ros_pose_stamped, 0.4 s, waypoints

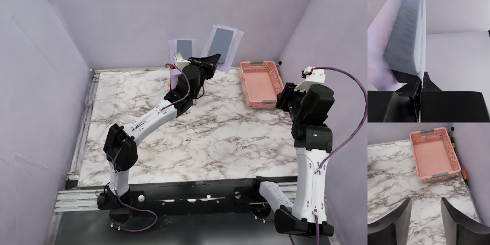R 283 -358 371, 94 -18 -30, -19 -98 0, 43. L 444 -109 409, 91 -40 11, -10 6 99, 2. Camera -148 45 959, 49 -3 -87, -4 -100 1
right_pose: {position: {x: 0.2826, y: -0.3577, z: 0.3711}, orientation: {x: 0.802, y: -0.077, z: 0.590, w: 0.056}}
right_gripper: {position: 0.0428}
left_pose: {position: {x: 0.4439, y: -0.1085, z: 0.4086}, orientation: {x: 0.555, y: 0.369, z: 0.404, w: 0.627}}
left_gripper: {position: 0.0024}

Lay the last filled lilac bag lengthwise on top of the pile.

right_pose: {position: {x: 0.2822, y: -0.3576, z: 0.3702}, orientation: {x: 0.801, y: -0.075, z: 0.591, w: 0.058}}
right_gripper: {position: 0.0426}
left_pose: {position: {x: 0.4755, y: -0.0519, z: 0.4240}, orientation: {x: 0.511, y: 0.435, z: 0.478, w: 0.567}}
left_gripper: {position: 0.0000}
